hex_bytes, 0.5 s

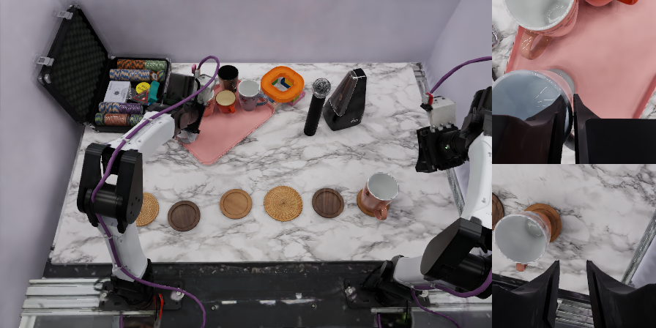R 431 759 432, -14 89 44, 96 1 29, 30. L -149 860 630, 18 73 65, 91 13 -40, 9. Camera 947, 0 87 49, 100 0 0

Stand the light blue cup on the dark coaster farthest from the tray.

7F88028037E880080EA3D8D87DE70B7FA7FE800FFF
